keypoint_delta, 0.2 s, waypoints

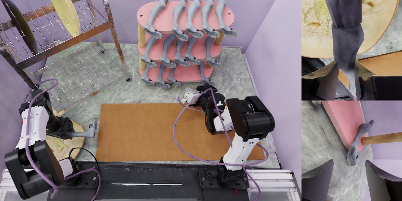R 275 874 594, -25 26 93, 33 -88 33, 59. L -320 870 354, 1 100 9, 23 -9 97, 27. Camera 944, 2 86 52, 100 -3 0

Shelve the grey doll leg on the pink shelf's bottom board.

R482492476497503499492492501 L523493504499504453513496506
